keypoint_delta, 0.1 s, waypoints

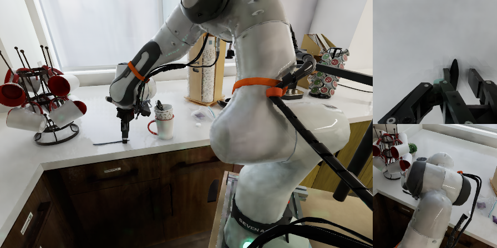R -287 487 746, -16 99 -5, 28 0 -96, 31. Camera 802, 0 48 88, 100 0 0

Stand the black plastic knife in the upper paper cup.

R496504502496499504498499495
